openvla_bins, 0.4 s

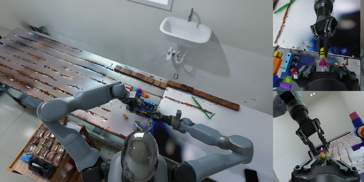R 52 153 1152, -96 -26 8, 19 -45 87, 14. L 24 141 1154, 45 51 73, -25 86 -44, 29. Camera 1229, 2 -56 -83

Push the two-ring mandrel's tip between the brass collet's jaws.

128 128 128 128 128 128 0 124 124 120 126 128 128 78
